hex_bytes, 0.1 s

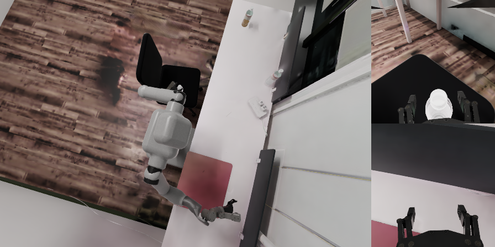R 348 1277 -370, 82 57 0, -1 1 -100, 72. L -64 1569 639, 68 43 60, 66 0 -75, 72. Camera 1486, 0 99 17, 100 0 0

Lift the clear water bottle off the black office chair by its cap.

8008008008008008000007EE7FE81B8158017E5000
